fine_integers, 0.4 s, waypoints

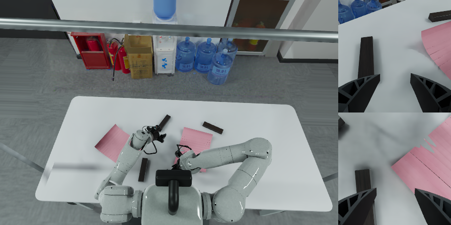R 268 -63 119, 27 15 -95, 55 -84 3, 55. L 510 55 83, 56 -51 -66, -68 -73 -2, 55. Camera -117 31 1277, 55 -1 -83, 2 -100 3
26828,-6310,11880,-29143,-8792,-4665,5528,51002,5499,8258,24380,-9669,11174,5505

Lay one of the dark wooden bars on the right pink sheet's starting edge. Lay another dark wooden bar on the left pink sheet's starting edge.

20705,-2411,7982,-28510,-10734,-3191,5617,59077,7255,5994,25242,-7855,11665,5613
